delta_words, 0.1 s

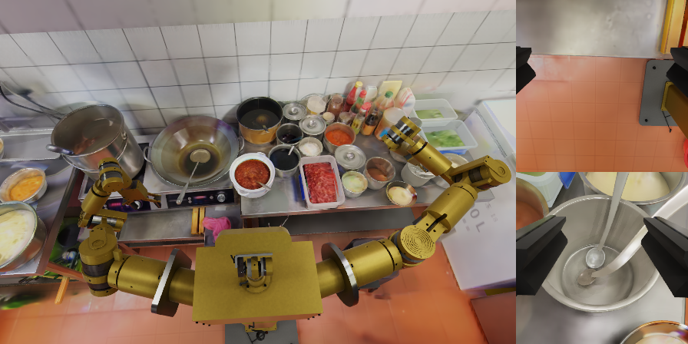R 723 1023 667, 72 66 20, 30 -4 -95, 56. L -522 1152 513, 1 100 2, 100 -1 8, 91. Camera 1428, -1 85 52, 100 2 0

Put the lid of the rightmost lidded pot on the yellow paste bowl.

R left 2 up 15 near 9 tipnear 2 ccw 4 tipleft 7 open 2 L right 0 tipaway 0
